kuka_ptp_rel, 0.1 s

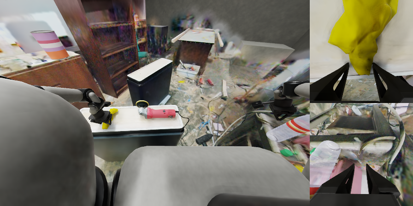R joints -59 67 -67 -52 -18 13 -74, 361 -673 786, -31 -38 -87, 84 -53 -6, 31. L joints -68 66 -89 -84 96 51 5, 372 384 694, 0 0 -100, -8 -100 0, 62. Torso joints 478. Base. Camera 63 61 1202, 70 -1 -71, 0 -100 1

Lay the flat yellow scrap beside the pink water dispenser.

R: GRIP(35.8)
L: PTP_REL {A1 -0.24, A2 0.13, A3 0.00, A4 -0.15, A5 0.07, A6 0.21, A7 0.02}
L: GRIP(55.9)
